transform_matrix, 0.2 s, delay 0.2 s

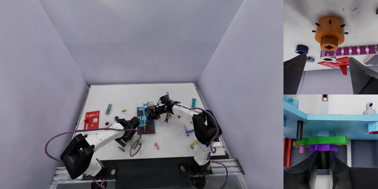R 342 -33 82, -3 85 -53, 100 1 -4, 20. L 229 187 75, 16 20 -97, -80 60 -1, 76. Camera -55 41 878, 62 -2 -79, -4 -100 0
right matrix: 0.031 0.999 -0.030 0.342 0.527 0.009 0.850 -0.033 0.849 -0.042 -0.527 0.082; gripper: 0.020
left matrix: -0.574 -0.803 0.164 0.229 -0.777 0.597 0.200 0.187 -0.258 -0.013 -0.966 0.075; gripper: 0.076

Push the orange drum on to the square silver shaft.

right matrix: -0.039 0.999 -0.005 0.341 0.550 0.026 0.835 -0.026 0.834 0.030 -0.551 0.084; gripper: 0.007
left matrix: -0.573 -0.806 0.152 0.227 -0.779 0.592 0.207 0.188 -0.256 0.000 -0.967 0.073; gripper: 0.077
